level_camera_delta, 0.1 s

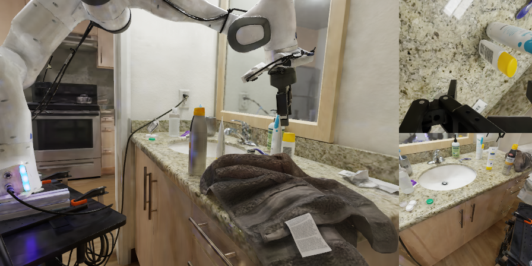R 269 60 746, 23 94 24, 39 -32 86, 85. Camera 224, 1 15 99, 100 -4 0

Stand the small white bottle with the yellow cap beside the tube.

R510508509503507503501
